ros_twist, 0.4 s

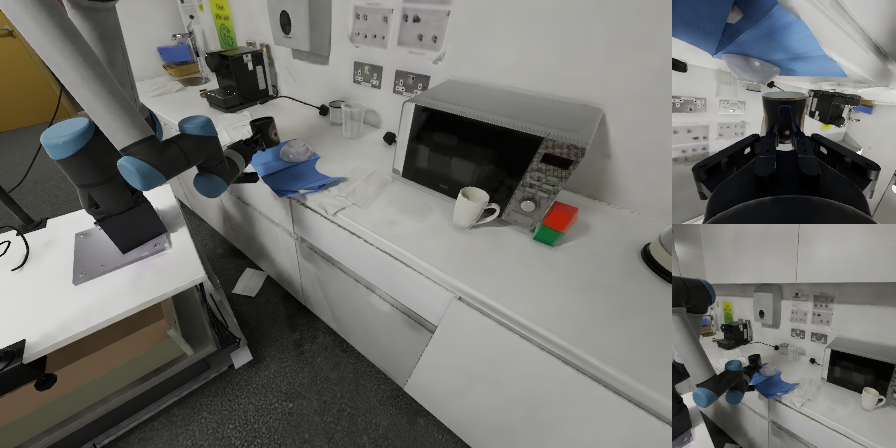R 422 -176 111, 87 49 -1, -49 86 -16, 16. Camera -41 -941 509, 55 48 -68, 66 -75 0

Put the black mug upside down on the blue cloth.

twist: {linear: {x: 0.001, y: 0.013, z: -0.092}, angular: {x: 0.10, y: 0.00, z: 0.04}}
gripper: {position: 0.000}
